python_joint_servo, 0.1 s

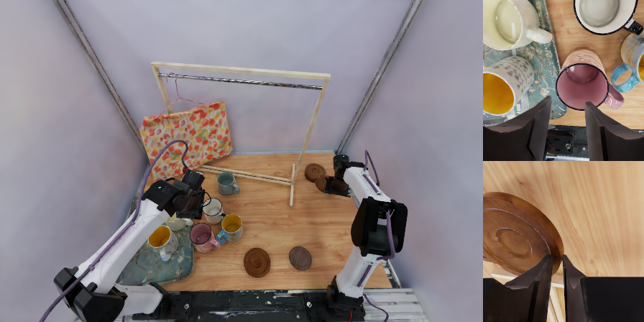R joints -11 111 89 -55 13 99, 417 -390 99, 18 -26 -95, -91 33 -26, 12. L joints -30 82 85 -71 -15 -21, 259 192 225, 43 4 -90, -8 -99 -8, 37. Camera -55 1 873, 66 1 -75, -1 -100 -3
right.servo_j([-0.194, 1.939, 1.556, -0.957, 0.221, 1.730])
right.gripper.move(0.012)
left.servo_j([-0.523, 1.435, 1.476, -1.241, -0.260, -0.375])
left.gripper.move(0.037)

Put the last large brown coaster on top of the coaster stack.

right.servo_j([-0.167, 2.078, 1.806, -0.985, 0.204, 1.767])
right.gripper.move(0.000)
left.servo_j([-0.591, 1.594, 1.599, -1.308, -0.218, -0.394])
left.gripper.move(0.036)
